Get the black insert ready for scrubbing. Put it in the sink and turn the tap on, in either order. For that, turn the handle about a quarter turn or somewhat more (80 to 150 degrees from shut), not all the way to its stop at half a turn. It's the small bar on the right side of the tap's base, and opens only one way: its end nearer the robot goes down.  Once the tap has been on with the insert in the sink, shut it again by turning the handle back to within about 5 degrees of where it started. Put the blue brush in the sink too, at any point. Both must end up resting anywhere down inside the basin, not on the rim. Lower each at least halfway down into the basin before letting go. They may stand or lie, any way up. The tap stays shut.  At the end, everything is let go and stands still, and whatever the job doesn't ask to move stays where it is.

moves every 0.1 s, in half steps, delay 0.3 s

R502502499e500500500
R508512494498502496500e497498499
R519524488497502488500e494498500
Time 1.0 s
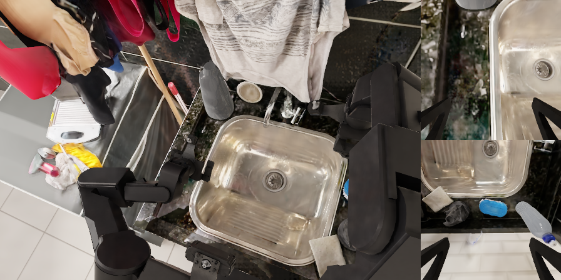C562 R553679329500600502538499593099e535605266 L447743349524580554592500460099e367713327

R528536480496502484500e491496499
R529546471494500481500e485496500
R536548466494498476500e482492499
R538546460496494474500e479490496
R542544456496490474500e477490497
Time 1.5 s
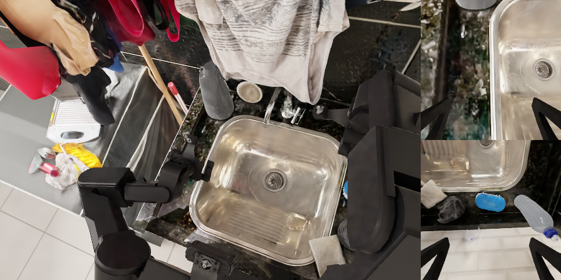C562 R559685328511599502539494592099e534605266 L447743349524580554592500460099e367713327

R540546451496484474500e475490497
R540544451496478474500e475490497
R529542445492474480500e476490495
R520540444490468482500e474492496
R507540445490462487500e474490496
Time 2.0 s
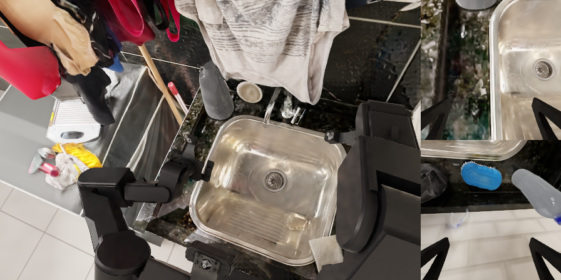C562 R573695321535593507524483596099e530604266 L447743349524580554592500460099e367713327

R492542438486458493500e474490494
R481544432484456498500e474492496
R467544427482458503500e474492496
R457542423480460508500e476492495
R448540422479460513500e478492494
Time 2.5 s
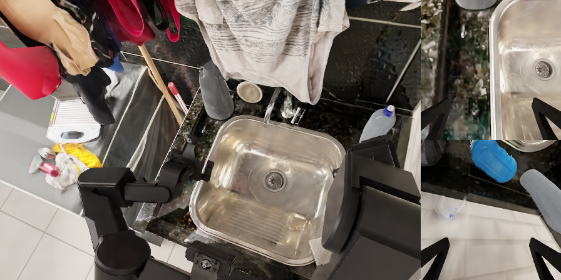C562 R576704312541589519484487598099e525602265 L447743349524580554592500460099e367713327

R445536419478464516500e478494494
R443532420478468516500e481494495
R449526428480472515500e483496496
R453520435482480514500e485496495
R468512448487486510500e488496496
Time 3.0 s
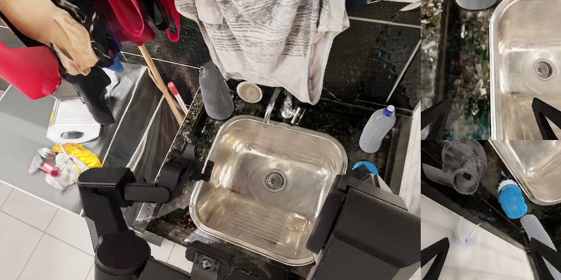C562 R564714297524596517449497586099e521601265 L447743349524580554592500460099e367713327

R479506465492490506500e490496496
R492500480e492498497
R495498489
R499496492
R499498492
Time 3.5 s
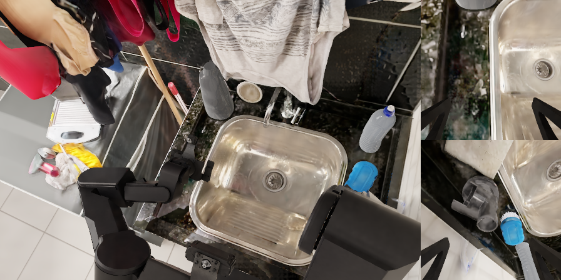C562 R556717289514598511439500579099e519601264 L447743349524580554592500460099e367713327

R499498492
R500498494
R498498496
hold
hold
hold
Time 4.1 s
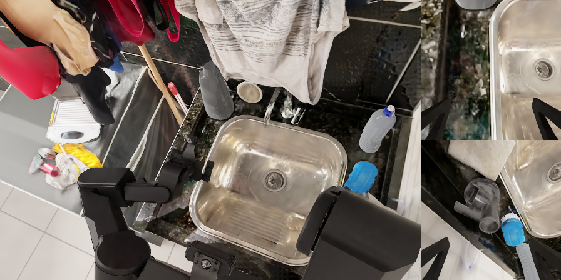C562 R556717288514598510439500579099e519601264 L447743349524580554592500460099e367713327

hold
R503530503500500500480
R509560505500500500480
R506578500495502504476e586542540
R506574498495502504486e600540526
R495546515503500507485
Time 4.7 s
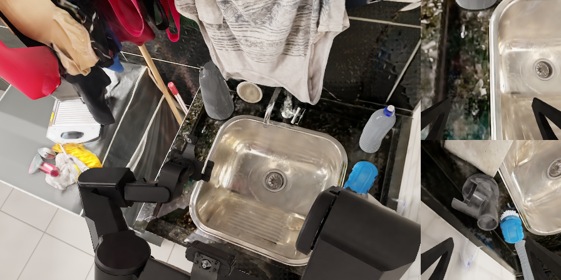C562 R557720289516598513438500579078e521602266 L447743349524580554592500460099e367713327

R499526518502500504493
R504514514503500501460e537510495
R503508512503500501460e535506490
R499506513504500505460
R503506512501500502469
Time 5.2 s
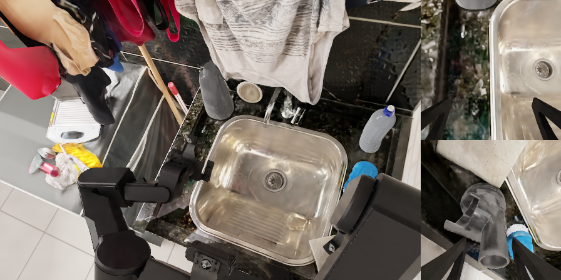C562 R559730287516598509439503580041e533608271 L447743349524580554592500460099e367713327

R502506510501500502469
R502506510503500501469
R500506506
R502506504
R502480514
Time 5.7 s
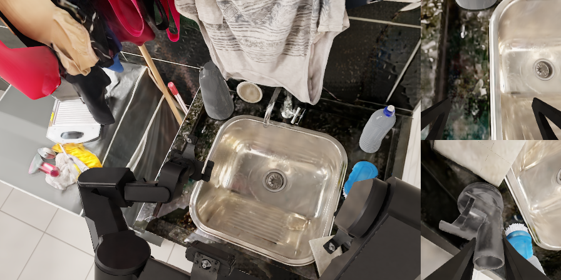C562 R558731288515598510439501579032e536608270 L447743349524580554592500460099e367713327

R501454528
R473430555e468460455
R451414581508500494490e448456452
R422432604511476500490
R422450599507458495490
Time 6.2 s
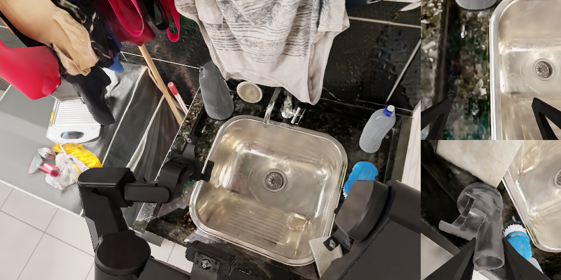C562 R557725290515599505441505581032e533606268 L447743349524580554592500460099e367713327

R419470592504454494490e472500512
R417482591505456496490e492508518
R439494562504474505490
R481500523501494502490
R503496503
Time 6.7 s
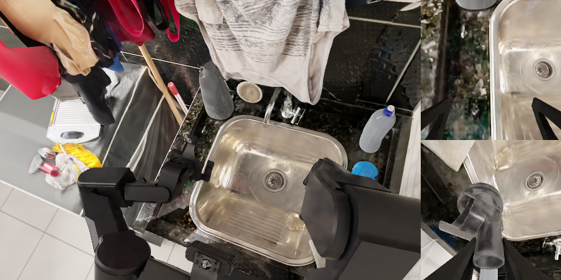C562 R536715313511598513419501559032e524602265 L447743349524580554592500460099e367713327

R503494503
R504494505
R503496503
R503496503
hold
R503496501
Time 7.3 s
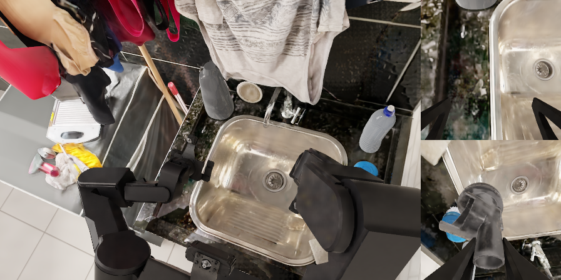C562 R533715316508599514417499556032e524603267 L447743349524580554592500460099e367713327

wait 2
R500500504502498499490e500500500
R496506510502492499490e503506507
R491516521500484500490e508514518
R484528530498478501490e513522531
R477542538499472503490e517534545
R466552542498464505490e519542551
R461556547498460505490e520548554
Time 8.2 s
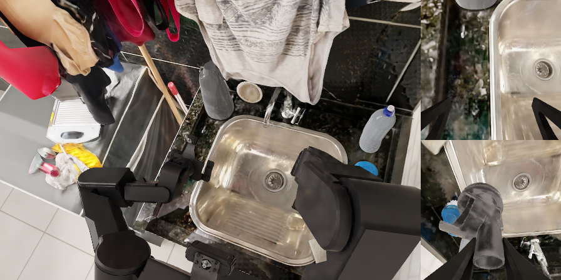C562 R534716319511598516413502549032e525605270 L447743349524580554592500460099e367713327

R457562548498458505490e524554557
R450568547498454505490e525562559
R445572545499454507490e525568561
R442578542497452508490e523574560
R439580536497450508490e522580558
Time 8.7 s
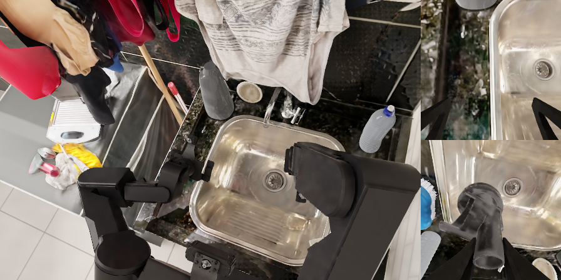C562 R527729331504598518401502512032e530617282 L447743349524580554592500460099e367713327

R440582532499452507490e520584554
R441584525499454507490e521588550
R442584517499454507490e519590546
R444584510499456507490e517590541
R447580507498460505490e513588536
